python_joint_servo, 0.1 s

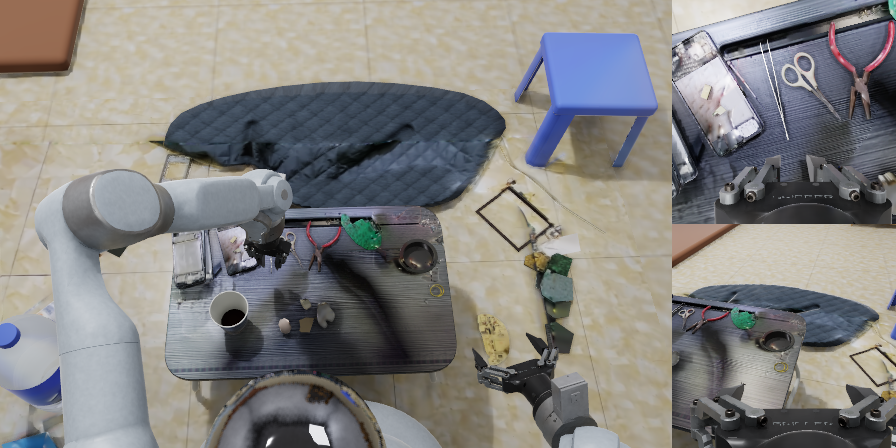R joints -120 74 72 135 20 -32 -36, 296 -335 450, 78 20 -59, 25 -97 0, 102. L joints -39 -81 116 -77 -166 35 -30, 516 90 330, 2 3 -100, -24 -97 -3, 28. Camera -40 -24 1542, 47 -2 -88, -4 -100 0
right.servo_j([-2.097, 1.300, 1.251, 2.361, 0.356, -0.556, -0.627])
right.gripper.move(0.102)
left.servo_j([-0.688, -1.417, 2.028, -1.349, -2.905, 0.618, -0.515])
left.gripper.move(0.028)

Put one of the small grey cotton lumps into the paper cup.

left.servo_j([-0.342, -1.175, 1.395, -1.419, -2.905, 0.415, -1.134])
